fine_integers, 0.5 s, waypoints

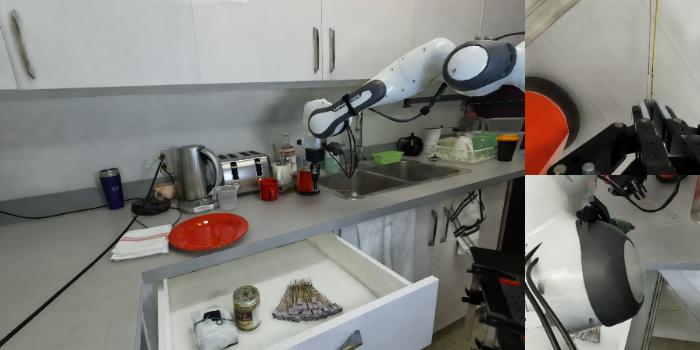R 704 -244 68, 2 -2 -100, -30 96 -3, 11. Camera 368 707 383, 51 -83 -24, -86 -51 -7
70391,-24372,6752,-4676,30943,-392,1069

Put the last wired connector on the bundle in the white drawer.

69734,-23791,7582,-4699,31057,-36,14
